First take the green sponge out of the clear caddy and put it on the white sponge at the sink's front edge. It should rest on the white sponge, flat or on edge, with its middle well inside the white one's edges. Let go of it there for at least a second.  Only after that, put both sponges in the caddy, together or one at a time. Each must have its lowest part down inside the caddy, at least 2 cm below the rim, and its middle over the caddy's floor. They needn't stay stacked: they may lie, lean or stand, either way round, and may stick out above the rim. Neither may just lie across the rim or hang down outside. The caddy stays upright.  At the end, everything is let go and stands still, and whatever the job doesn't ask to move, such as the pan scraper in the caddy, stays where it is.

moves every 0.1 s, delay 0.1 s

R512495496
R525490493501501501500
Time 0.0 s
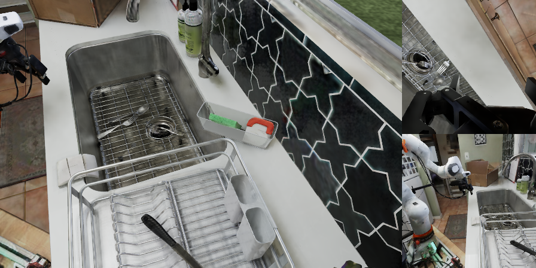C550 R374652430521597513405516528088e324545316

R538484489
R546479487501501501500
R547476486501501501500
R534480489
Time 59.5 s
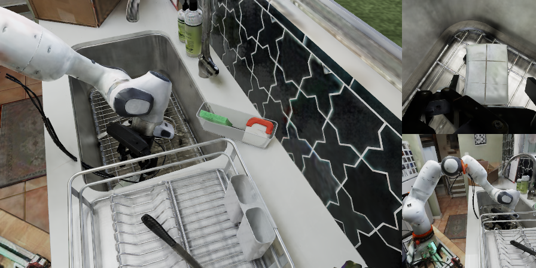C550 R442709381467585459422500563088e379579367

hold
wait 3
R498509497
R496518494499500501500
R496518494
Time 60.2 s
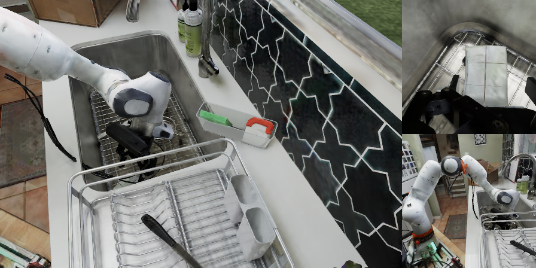C550 R442710381467585459422500563088e379579367

R498521495
R500524496
R502521497
R503521497
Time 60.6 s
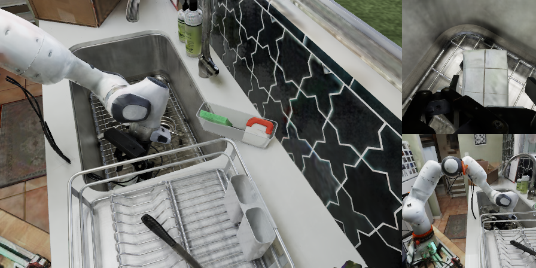C550 R439713379466584458422499563088e379579367

R504520498
R504520499
R504520499
R504519499
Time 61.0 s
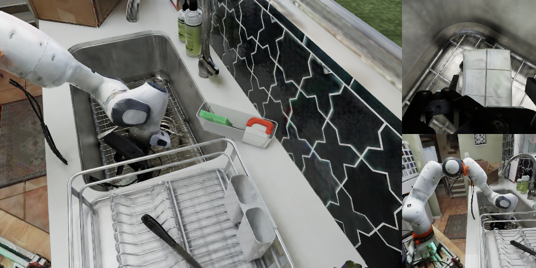C550 R439716378466584458422500562088e380581367

R504519499
R504518499
R504518500
R504515500
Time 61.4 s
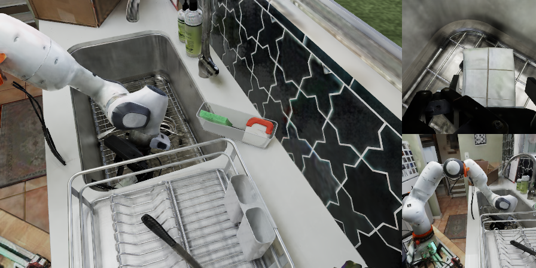C550 R438719377466584458422500562088e380582368

R504513501
R504511501
R504510501
R505510501
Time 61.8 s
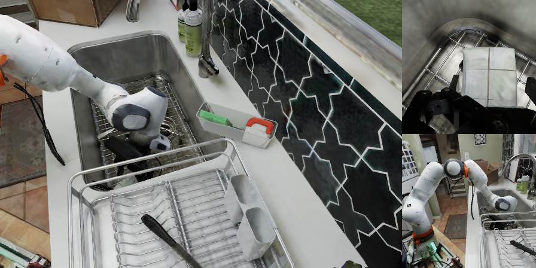C550 R438720377466584458422500562088e381583368

R504509501
R504507502
R503504503
R503501504
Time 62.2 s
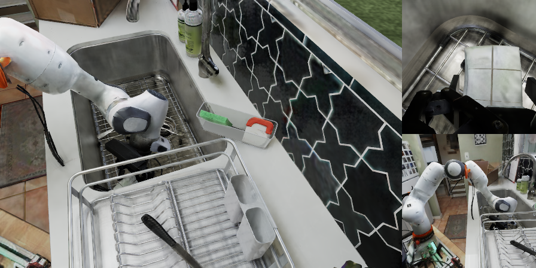C550 R439723376466584458422500562088e382584368

R502499504
R501498502
hold
R498499499
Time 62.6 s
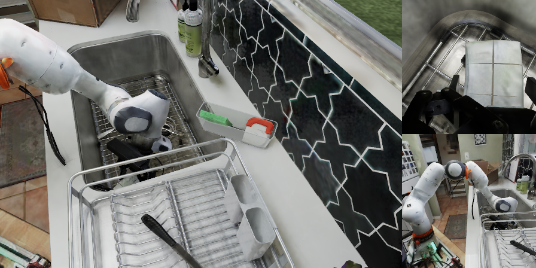C550 R440723378467585458422500562088e382585369

R498499499
R498499499
R498499499
R498499499
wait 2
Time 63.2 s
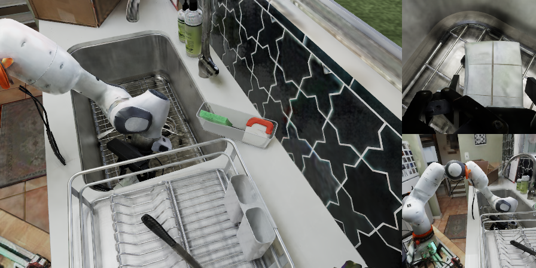C550 R440723378466584458422500563088e382585369

hold
hold
R500497500499500500484
R500495500499500500484
R500494500499500500469
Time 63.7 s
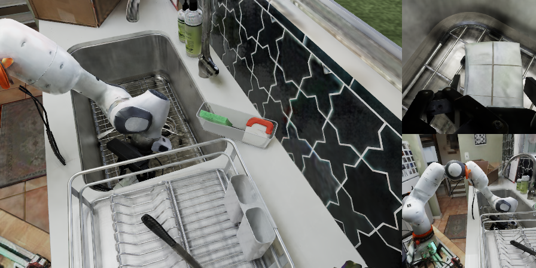C550 R439723377466584458422500563081e382584369

R501493500499500500479
R500493500500500499465
R500494499500500499471
R499497499500500499460
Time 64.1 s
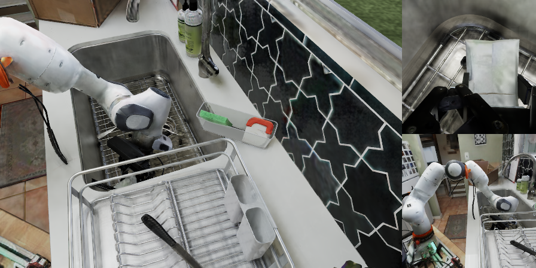C550 R440720378465584458422499563058e382584368

R498500498500500499466
R498501498500500499464
R497503496499500499465
R496504495499500499465
